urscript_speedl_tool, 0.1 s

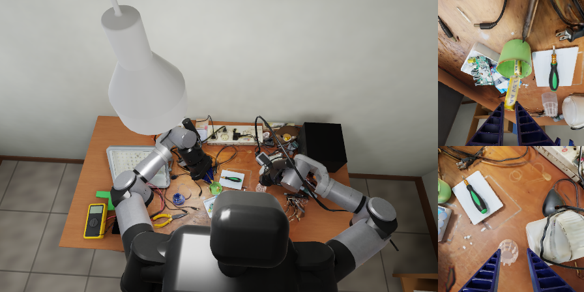R 199 1110 398, -30 89 33, 74 0 67, 35. L -35 1120 377, 36 87 -33, 50 12 86, 16. Camera 1246, 0 90 44, 100 0 0

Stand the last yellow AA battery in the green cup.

speedl(in_tool([0.000, 0.000, 0.000, 0.00, 0.00, 0.00]), a=5) # right
rq_move(166) # right
speedl(in_tool([0.010, -0.009, 0.011, 0.01, -0.14, -0.17]), a=5) # left
rq_move(231) # left
